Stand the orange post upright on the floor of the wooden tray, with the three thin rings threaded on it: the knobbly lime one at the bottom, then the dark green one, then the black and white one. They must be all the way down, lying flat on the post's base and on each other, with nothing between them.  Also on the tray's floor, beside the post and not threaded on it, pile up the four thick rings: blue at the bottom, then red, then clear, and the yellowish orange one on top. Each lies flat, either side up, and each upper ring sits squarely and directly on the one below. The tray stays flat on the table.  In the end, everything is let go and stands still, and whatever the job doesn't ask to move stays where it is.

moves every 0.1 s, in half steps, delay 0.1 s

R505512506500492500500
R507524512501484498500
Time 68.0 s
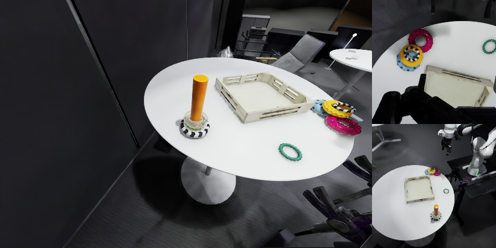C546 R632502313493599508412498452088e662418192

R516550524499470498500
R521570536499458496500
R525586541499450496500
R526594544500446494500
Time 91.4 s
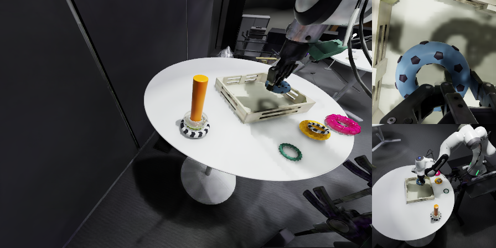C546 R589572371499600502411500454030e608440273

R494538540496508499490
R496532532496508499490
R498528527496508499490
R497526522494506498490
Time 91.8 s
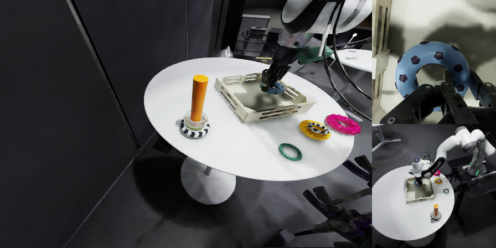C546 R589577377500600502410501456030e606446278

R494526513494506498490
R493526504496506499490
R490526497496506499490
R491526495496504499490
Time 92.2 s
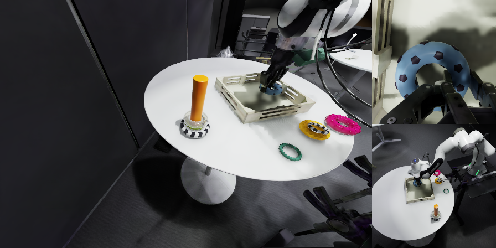C546 R590580379500600501410500456030e606450280

R490526497
R492520500
R493516502
R493510502
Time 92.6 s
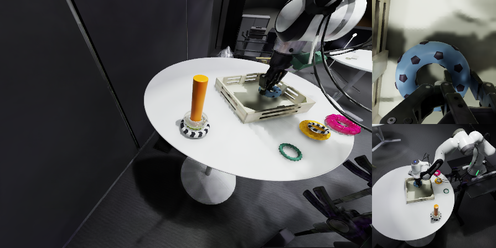C546 R590582378500600500410500456030e606451281

R491508501
R491508501
R491508501
R493508502
R496506501
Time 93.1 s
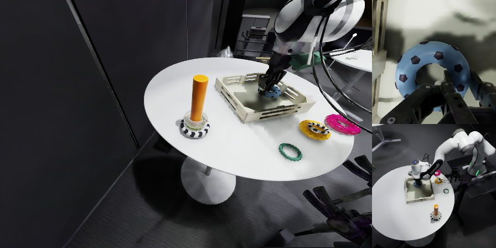C546 R589583378500600500410500457030e606451281

R498504501
hold
hold
hold
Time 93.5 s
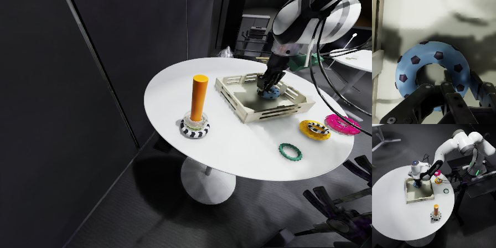C546 R589584379500600500409500458030e605452281

hold
hold
R501498496
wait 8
R500498500500500500521
R501498498500500500521
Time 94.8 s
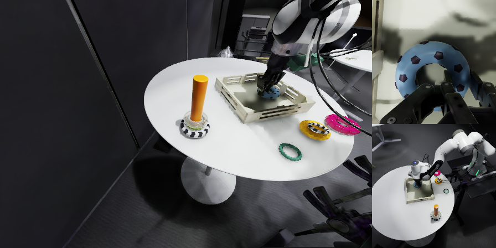C546 R589584379500600500409500458030e605452282

R500498500500500500521
R501498498500500500514
R501498498500500500505
R502498499
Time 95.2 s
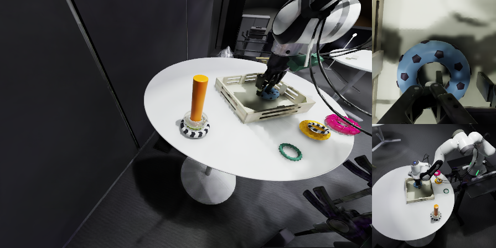C546 R589584379500600500409500458050e606452281

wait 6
R502482494
R503464490
R512442481500508500500
R526426468500516500500
R547432449501524498500
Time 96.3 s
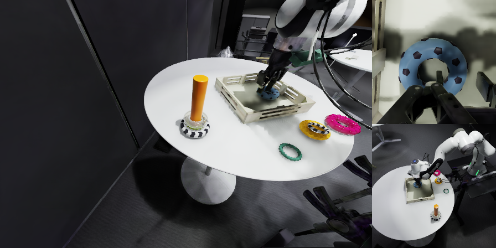C546 R589579379499600500408499460050e607449280

R560442433499530496500
R565458424499532496500
R568470420499534496500
R572478422503534497500
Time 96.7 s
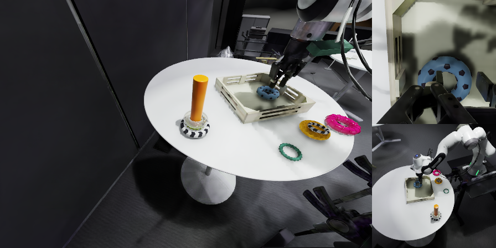C546 R597571372499600498403498474050e610440274

R570482427505534497500
R572484428505536497500
R572486428505536497500
R569486431505536497500
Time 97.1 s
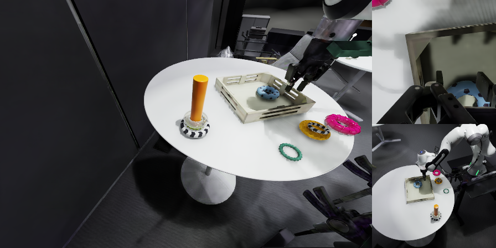C546 R608569361499600497400499491050e614432269

R568488433507536498500
R570490436507536498500
R567492437507536498500
R569496437507536498500
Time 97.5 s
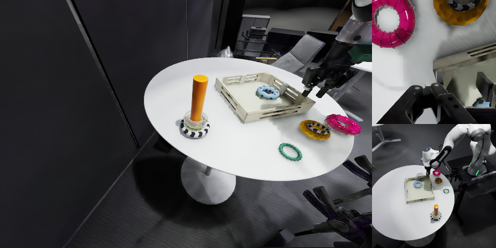C546 R619569351500600497400500510050e618427264

R569500439507536498500
R565500445506536500500
R544496465508526500500
R535502475508524500500
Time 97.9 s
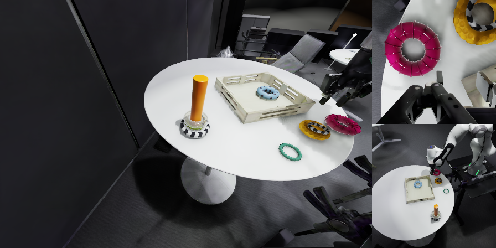C546 R629571341500600496404501526050e622423261

R528506483508522500500
R527512485508522500500
R528512490508520500500
R523508499508516500500
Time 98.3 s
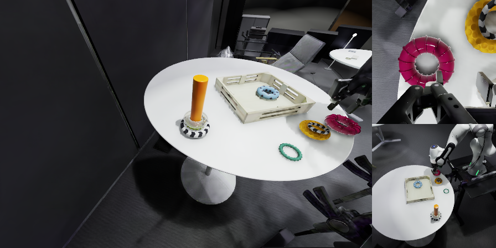C546 R633573336500600496406501535050e624422260

R519508508508512500500
R512510514508510500500
R509514517509508499500
R509516519509506499500
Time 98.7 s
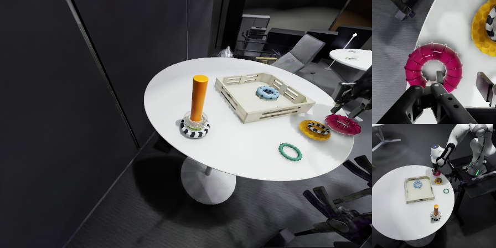C546 R635574333499600497408501540050e624422260

R511520520507506498500
R513524521507504498500
R514518521507502496500
R514514523507500496500
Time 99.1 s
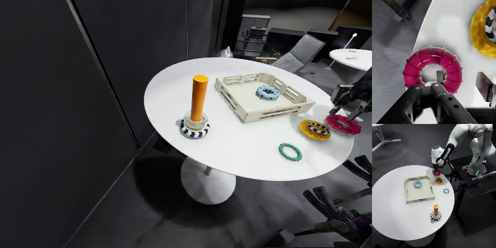C546 R635576333498600497410500543050e624423261

R513508525507500496500
R511506524507500498500
R511504524507500498500
R511504526507500498500
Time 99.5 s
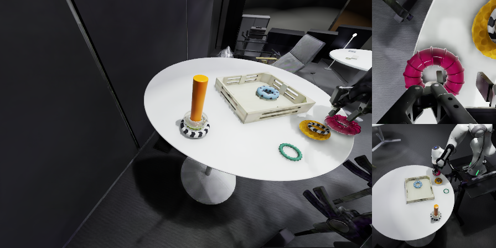C546 R635577333499600497410500543050e623424262

R510504522505500497500
R507504517
R502504513
R500502508
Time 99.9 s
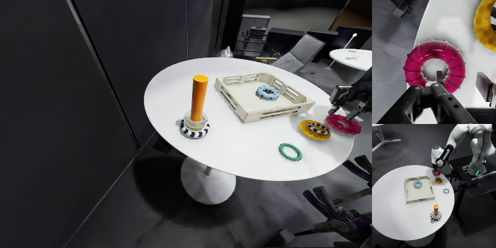C546 R636578335500600500410500543050e622424263

hold
hold
hold
hold
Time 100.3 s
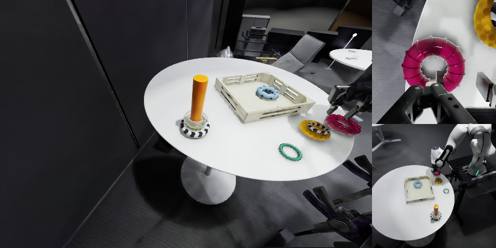C546 R636578336500600500410500543050e622425263

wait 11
R499504498
R498510499
R498510499
R499516502
R501520504
R503520505
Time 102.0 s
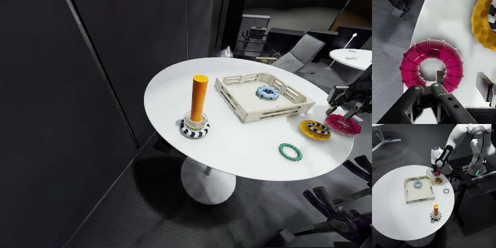C546 R635579336499600500410499544050e622425264

R506524506
R508526509
R507524511
R509526513
